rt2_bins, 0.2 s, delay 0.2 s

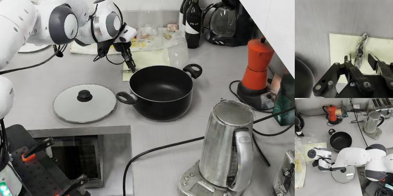R 739 334 20, 28 -20 -94, 54 84 -2, 45. Camera -119 -788 911, 51 62 -60, 77 -64 0

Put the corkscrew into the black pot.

0 128 128 128 128 128 128 124
